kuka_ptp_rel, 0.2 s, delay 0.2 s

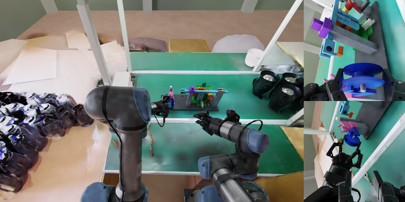R joints -81 -57 -155 -6 110 68, 360 -219 251, 69 46 -57, -40 -41 -82, 34. L joints -93 -126 -126 39 46 87, 568 -111 122, 57 -72 -40, -57 0 -82, 60. Camera -85 -1 914, 65 2 -76, 3 -100 -1

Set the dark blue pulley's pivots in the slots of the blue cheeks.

L: PTP_REL {A1 0.02, A2 -0.16, A3 0.41, A4 -0.26, A5 -0.02, A6 0.02}
L: GRIP(19.8)
